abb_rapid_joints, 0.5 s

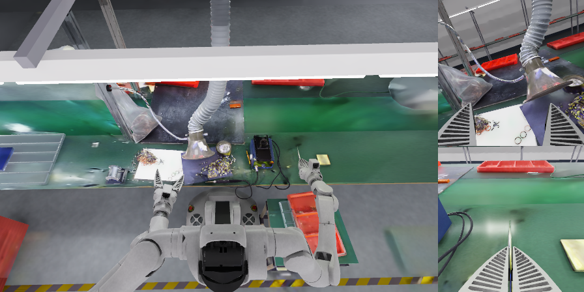R joints -110 -31 28 -115 33 -44 11, 527 -474 51, 82 0 -57, -1 -100 -1, 3. L joints 167 44 -24 -166 -26 19 34, 368 263 229, 94 1 -34, -10 -95 -30, 119. Camera -120 -1 1306, 52 1 -86, 0 -100 -2
T_ROB_R: MoveAbsJ [-110.4,-30.6,28.3,-115.0,32.5,-44.0,11.3], vmax, fine, tool0;
T_ROB_R: g_MoveTo 3.2;
T_ROB_L: MoveAbsJ [167.4,44.0,-23.9,-166.0,-25.6,19.3,34.3], vmax, fine, tool0;
T_ROB_L: g_MoveTo 118.9;

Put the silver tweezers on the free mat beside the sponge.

T_ROB_R: MoveAbsJ [-107.2,-31.1,24.0,-106.2,29.5,-37.0,13.1], vmax, fine, tool0;
